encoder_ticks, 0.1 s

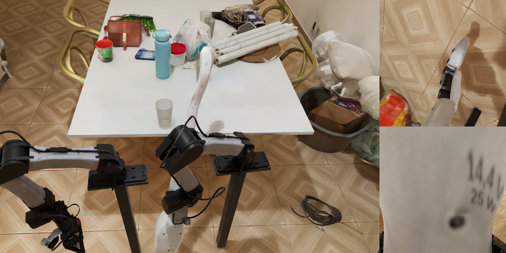R joints 110 149 39 27 32 -72, 3 29 -213, 47 28 -84, -7 96 28, 61. L joints 101 158 54 -3 -32 -15, -119 405 -247, -45 -36 -82, 80 24 -55, 94. Camera -647 102 907, 68 -13 -72, -16 -99 3
3303,3749,2490,2359,2408,1233,61,3192,3851,2662,2010,1690,1876,94

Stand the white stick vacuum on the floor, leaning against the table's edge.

3291,3766,2489,2371,2506,1183,19,3192,3851,2662,2010,1690,1876,94
